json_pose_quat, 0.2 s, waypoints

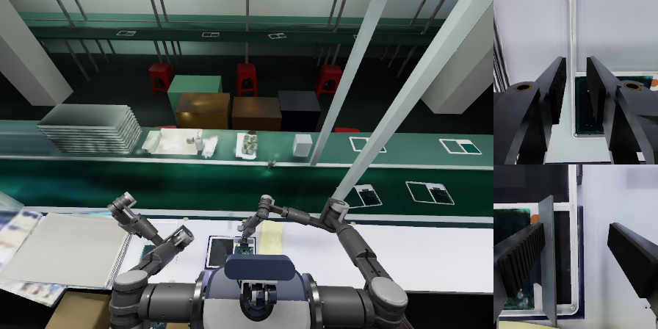R 372 69 55, 1 34 -94, 100 -3 0, 57. L 354 638 75, 1 -1 -100, 0 -100 1, 19. Camera -67 32 1263, 63 1 -77, 2 -100 1
{"right": {"position": [0.372, 0.069, 0.055], "rotation": [0.119, -0.708, -0.685, -0.125], "gripper": 0.057}, "left": {"position": [0.354, 0.638, 0.075], "rotation": [0.005, 1.000, 0.001, 0.004], "gripper": 0.019}}

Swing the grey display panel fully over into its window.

{"right": {"position": [0.374, 0.069, 0.053], "rotation": [0.119, -0.711, -0.682, -0.124], "gripper": 0.058}, "left": {"position": [0.353, 0.637, 0.071], "rotation": [0.000, 1.000, 0.000, 0.003], "gripper": 0.021}}
